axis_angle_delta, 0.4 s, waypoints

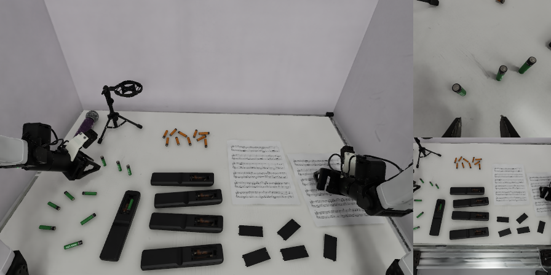R 378 -401 32, 81 5 -58, 5 99 16, 94. L 387 369 63, 56 -48 -68, -67 -75 -3, 40. Camera -176 7 670, 76 0 -65, 1 -100 2

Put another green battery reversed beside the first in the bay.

right position: 0.0 0.0 0.0; rotation: 0.02 -0.97 0.23 0.1
left position: 2.0 1.6 1.2; rotation: -0.64 -0.57 0.51 12.1; gripper: 4.0
